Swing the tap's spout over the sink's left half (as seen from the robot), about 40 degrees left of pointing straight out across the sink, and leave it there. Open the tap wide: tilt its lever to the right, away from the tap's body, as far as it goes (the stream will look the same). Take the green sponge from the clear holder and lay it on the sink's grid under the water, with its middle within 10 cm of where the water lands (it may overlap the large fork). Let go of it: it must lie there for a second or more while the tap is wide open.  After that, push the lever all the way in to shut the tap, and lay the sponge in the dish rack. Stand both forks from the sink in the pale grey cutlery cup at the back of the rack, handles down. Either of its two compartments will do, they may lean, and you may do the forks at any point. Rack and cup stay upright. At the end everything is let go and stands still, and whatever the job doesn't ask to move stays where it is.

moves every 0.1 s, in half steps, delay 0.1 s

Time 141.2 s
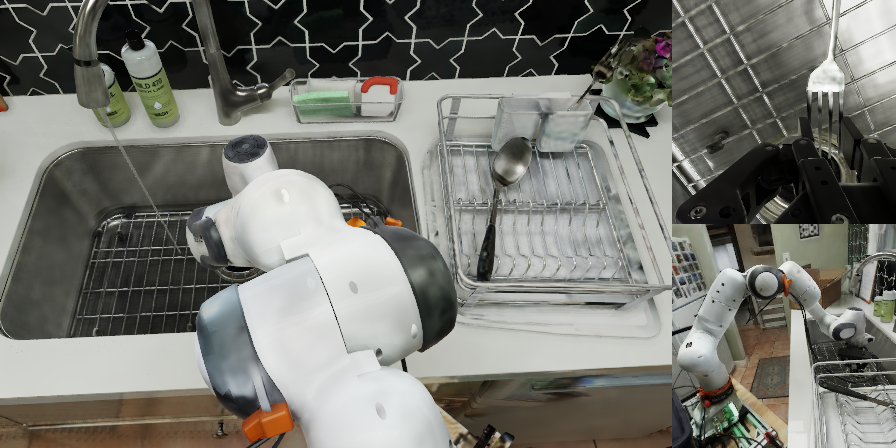C557 R463730380502600502453503412025e495598287

R529330489499554506490
R527338486499556508490
R525344488499556510490
R525348490501556510490
R527350490501558508490
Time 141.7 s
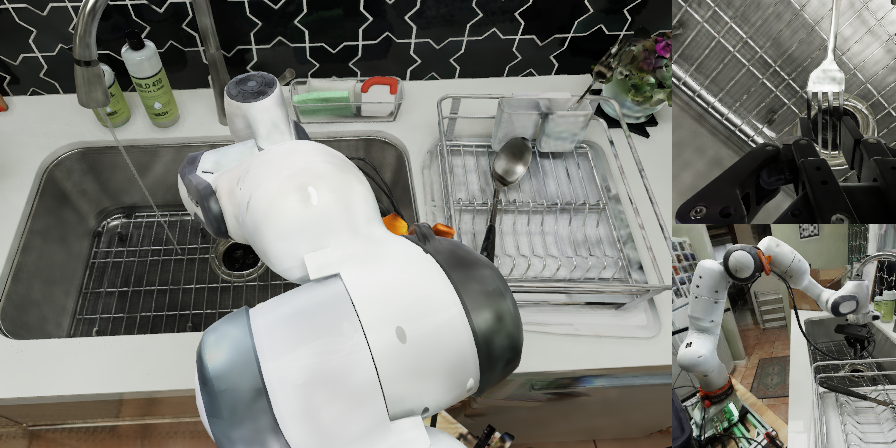C557 R470698382500600506426504432025e501583274

R531356491503558508490
R535360491503556508490
R543366492505556509490
R549370492505554507490
R557376493508554505490
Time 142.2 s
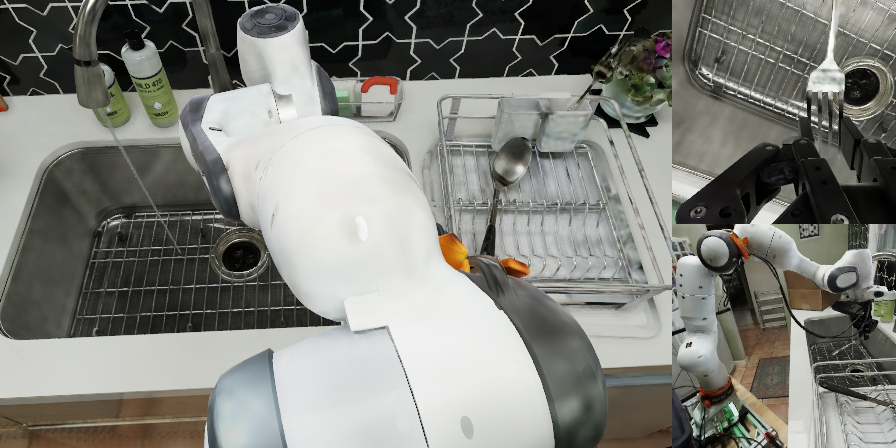C557 R478674384499599512408504460025e506575264

R563380494508554503490
R573388495510554501490
R577392493510554501490
R585400494510552501490
R591404494512552501490
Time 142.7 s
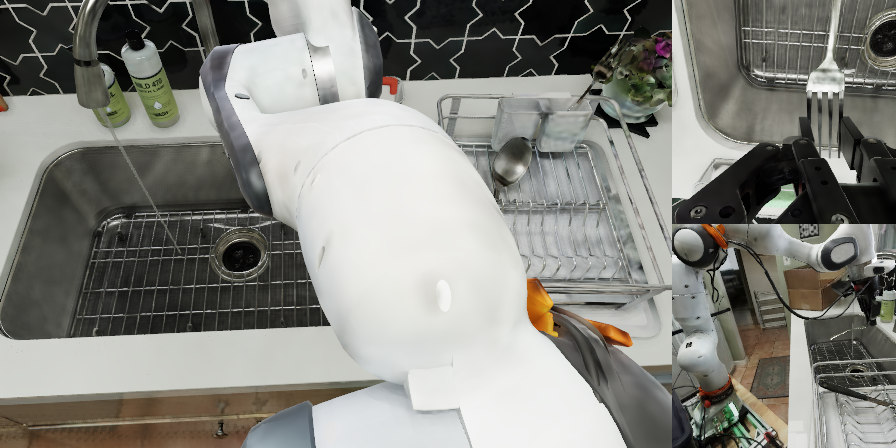C557 R493652385503598521400504495025e511570254

R597410495512552499490
R601414495512552497490
R605418495512552497490
R605418497514552497490
R606418500514552499490
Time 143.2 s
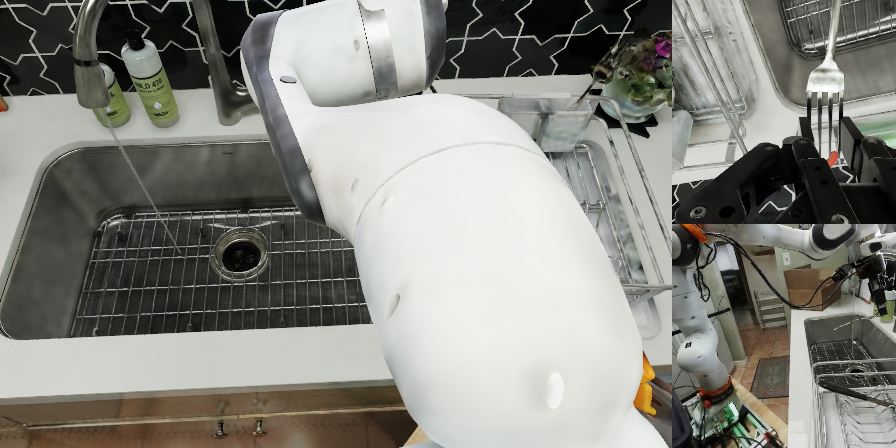C557 R513635385513595529405504529025e516567246

R608414500514552499490
R610410504514552497490
R612408506514552497490
R576432509508538499490
R539460510502522500490
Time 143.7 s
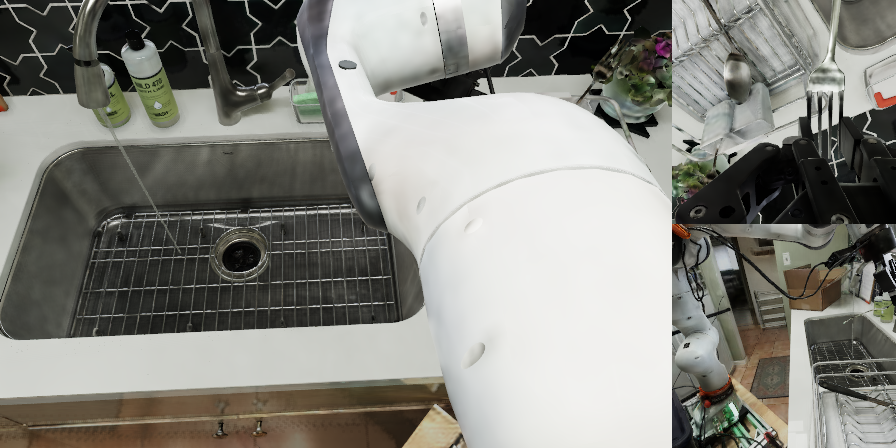C557 R535620384525591534419500559025e519566241

R509482511498510500490
R497492512496504500490
R495494512
R493494511
R493494513
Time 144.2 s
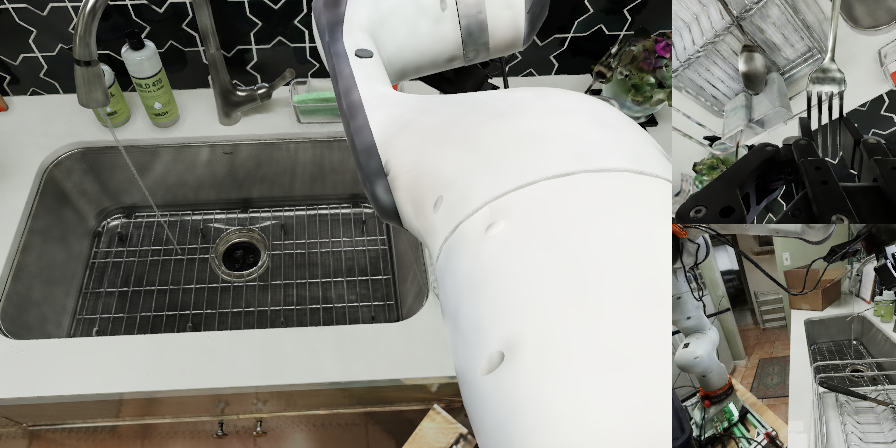C557 R539617383527591533424499564025e519566242

R493494515
R495496514
R497498508
hold
hold
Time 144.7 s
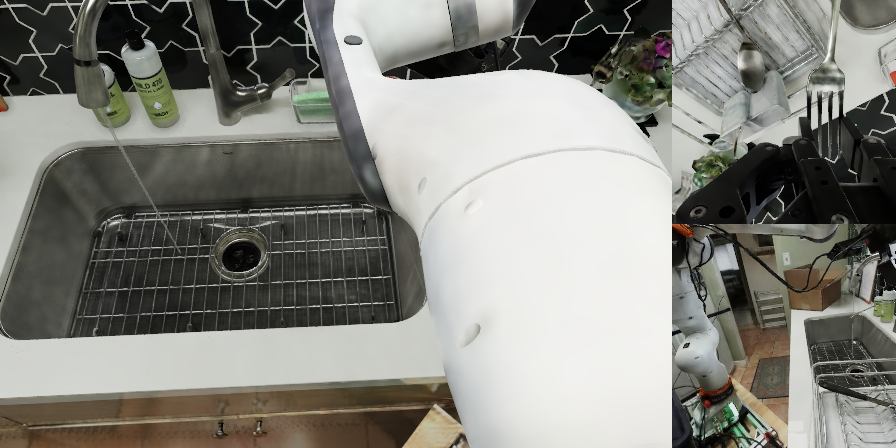C557 R538616386528591532424501565025e518566244

R500500496
R498500496
R496500496
R494500495
R496500496
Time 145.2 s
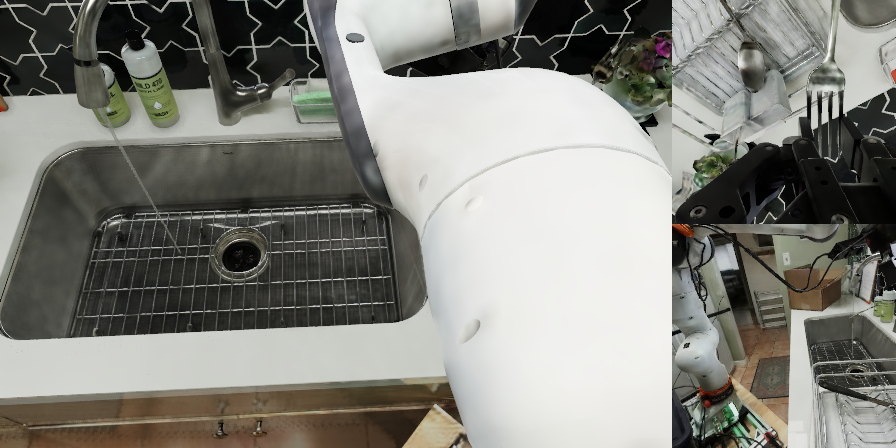C557 R538616386528591532424500565025e518566244

R498500496
R498500496
R500500496
R520494518507498489490
R543488540514500477490
R554486551517500471490
R564488566521500466490
R569492579523502464490
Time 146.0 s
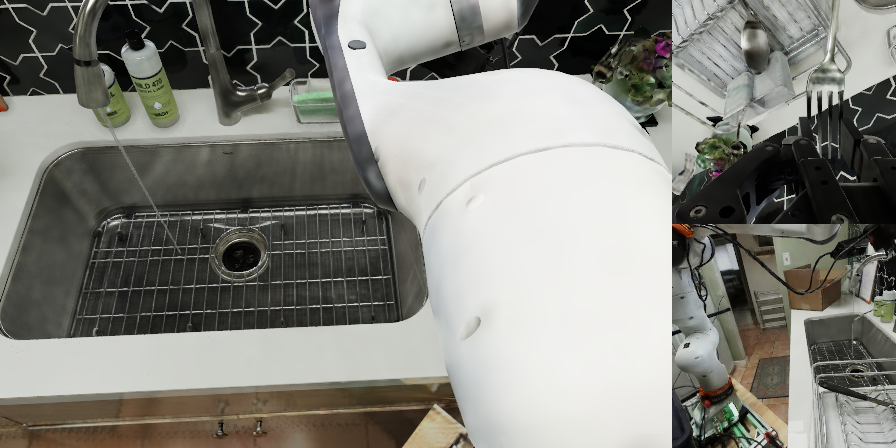C557 R544613390535586537423504564025e518567246

R565496576523502466490
R567496580523502466490
R571492583525500464490
R565490578525500466490
R567488582525500464490
